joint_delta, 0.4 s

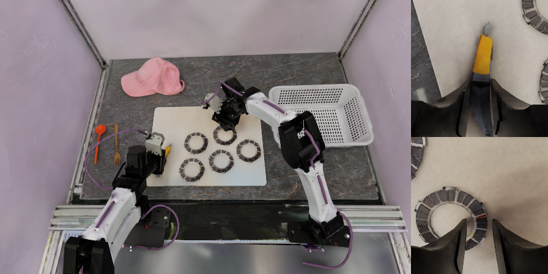R joints 36 135 108 -42 -18 -38, 391 34 22, 10 48 -87, 98 -20 0, 33. L joints -2 39 5 -5 8 7, 218 276 23, 77 -17 -62, -21 -98 1, 25. Camera -133 5 945, 44 10 -89, 11 -99 -6

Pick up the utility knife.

R500491521470500499502 L498476533442499497475
